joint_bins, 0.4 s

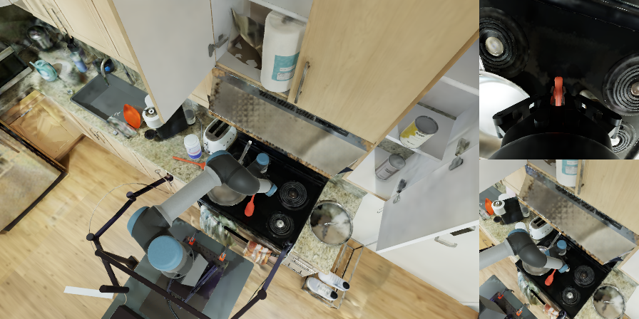R joints -196 5 56 -151 -90 -27, 719 -67 133, -1 0 -100, 18 -98 0, 16. Camera 11 -308 1825, 40 23 -89, 49 -87 0

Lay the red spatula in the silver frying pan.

128 117 139 128 128 128 0
